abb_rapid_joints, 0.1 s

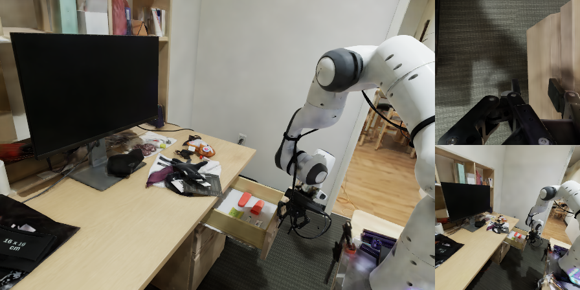R joints -34 57 -8 -117 70 152 -21, 336 -292 -124, 16 31 -94, 98 4 18, 38. Camera 183 597 597, 45 -79 -42, -83 -54 12
MoveAbsJ [-33.6,56.5,-8.2,-117.4,70.1,151.7,-20.6], vmax, fine, tool0;
g_MoveTo 38.0;

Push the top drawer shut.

MoveAbsJ [-39.6,59.8,-2.4,-110.4,77.0,149.4,-27.3], vmax, fine, tool0;
g_MoveTo 38.2;
